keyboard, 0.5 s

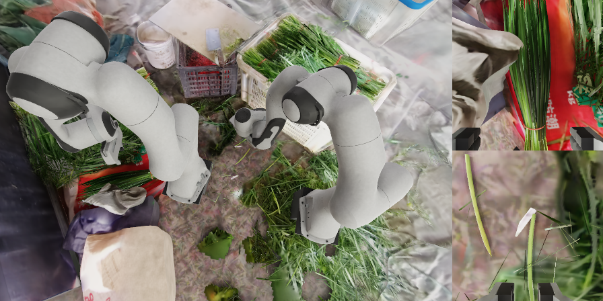R 118 1080 488, 13 99 10, -64 1 77, 19. L -477 920 317, 11 89 -43, -20 45 87, 75. Camera 1160, 1 94 35, 100 -1 0

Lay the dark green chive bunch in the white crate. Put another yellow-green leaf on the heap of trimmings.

R> d7 f46 w5 L> d49 f82 s13 z3
